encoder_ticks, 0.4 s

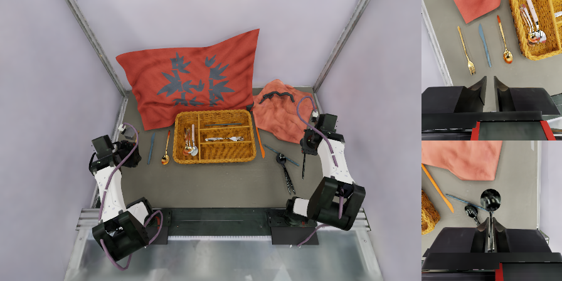R joints -18 73 52 -40 -2 -3, 269 -389 114, 47 -12 -88, -25 -97 -1, 7. L joints 27 54 41 -41 28 33, 235 355 137, 68 -19 -71, -25 -97 1, 19. Camera -165 -2 963, 50 4 -86, 0 -100 -4
1843,2878,2639,1597,2025,2015,7,2354,2667,2518,1583,2370,2419,19

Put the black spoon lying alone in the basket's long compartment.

1993,2890,2643,1609,2056,2148,0,2354,2667,2518,1583,2370,2419,18
